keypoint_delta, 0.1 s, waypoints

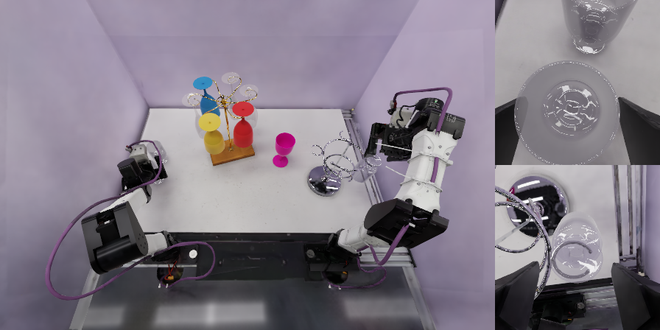R 447 590 390, 5 90 44, 98 3 -18, 74. L -422 780 439, -22 52 83, 97 -1 26, 91. Camera 858, 0 86 51, 100 0 0

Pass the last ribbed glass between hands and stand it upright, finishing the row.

R501514497492493510503490522 L508473475500499500500499499
